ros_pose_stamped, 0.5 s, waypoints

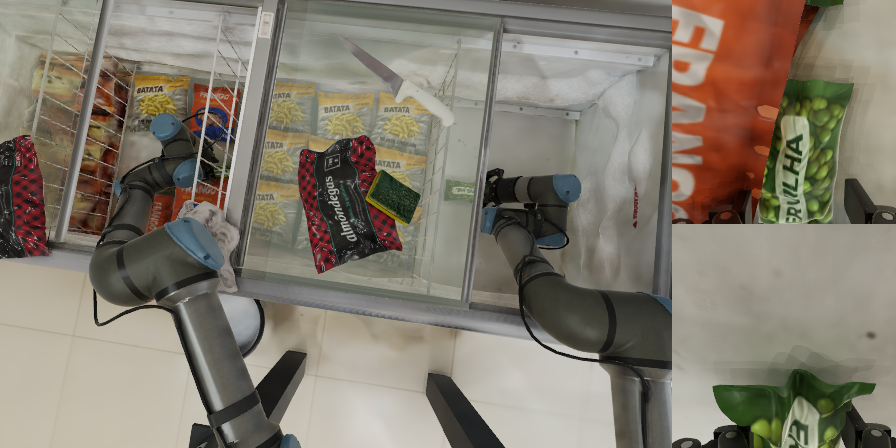R 742 -255 23, 2 54 -84, -100 -1 -3, 56. L 699 601 56, -13 -8 -99, 95 29 -15, 62. Camera 462 83 1343, 9 7 -99, 14 -99 -6
right_pose: {position: {x: 0.7419, y: -0.2546, z: 0.0226}, orientation: {x: -0.685, y: 0.672, z: 0.188, w: 0.209}}
right_gripper: {position: 0.0562}
left_pose: {position: {x: 0.6994, y: 0.6014, z: 0.0560}, orientation: {x: -0.592, y: -0.802, z: 0.073, w: 0.028}}
left_gripper: {position: 0.0615}

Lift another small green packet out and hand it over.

right_pose: {position: {x: 0.7417, y: -0.2546, z: 0.0223}, orientation: {x: -0.686, y: 0.672, z: 0.188, w: 0.209}}
right_gripper: {position: 0.0160}
left_pose: {position: {x: 0.6985, y: 0.6018, z: 0.0453}, orientation: {x: -0.593, y: -0.802, z: 0.072, w: 0.028}}
left_gripper: {position: 0.0610}
